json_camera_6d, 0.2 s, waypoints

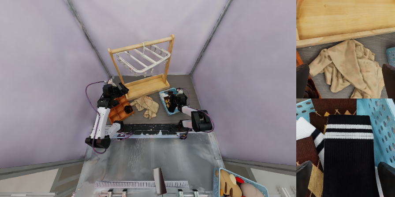R 295 -3 1014, -6 -50 87, 100 2 8, 82. L -223 -66 800, 19 -50 85, 86 -33 -39, 88. Camera 950, -3 -50 -86
{"right": {"position": [0.295, -0.003, 1.014], "rotation": [0.062, -0.867, -0.494, 0.996, 0.023, 0.084], "gripper": 0.082}, "left": {"position": [-0.223, -0.066, 0.800], "rotation": [-0.476, -0.799, -0.367, 0.860, -0.334, -0.386], "gripper": 0.088}}

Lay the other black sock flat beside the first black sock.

{"right": {"position": [0.296, 0.005, 1.019], "rotation": [0.060, -0.877, -0.477, 0.997, 0.028, 0.074], "gripper": 0.082}, "left": {"position": [-0.223, -0.066, 0.800], "rotation": [-0.475, -0.799, -0.369, 0.860, -0.333, -0.386], "gripper": 0.088}}
